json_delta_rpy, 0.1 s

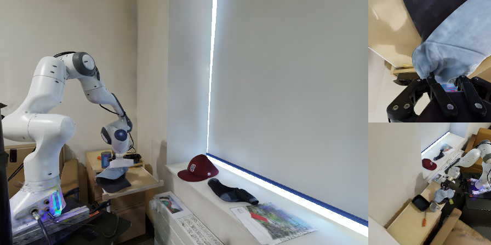R 509 123 92, 45 53 -72, -76 65 1, 40. Camera -386 -825 539, 88 46 -12, 46 -89 3

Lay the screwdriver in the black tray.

{"arm": {"position": {"x": -1.7, "y": -1.3, "z": 2.8}, "rotation": {"roll": 0.1, "pitch": 0.0, "yaw": -0.2}, "grip": 0.92}}
